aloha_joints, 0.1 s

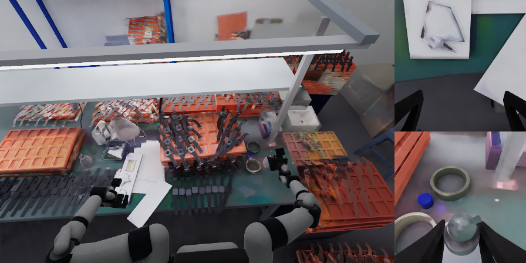R joints -47 57 -69 -55 81 -13 -19, 563 -454 121, 86 14 -49, 16 -99 0, 35. L joints -33 92 -45 -107 77 50 -5, 338 448 118, 19 -2 -98, -13 -99 -1, 88. Camera -47 31 1179, 63 -3 -78, -6 -100 -1
[-0.573, 1.605, -0.779, -1.868, 1.349, 0.877, -0.094, 0.98, -0.821, 1.002, -1.203, -0.966, 1.416, -0.222, -0.333, 0.38]

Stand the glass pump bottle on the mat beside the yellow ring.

[-0.573, 1.605, -0.779, -1.868, 1.349, 0.877, -0.094, 1.00, -0.800, 1.006, -1.153, -0.924, 1.393, -0.220, -0.382, 0.31]
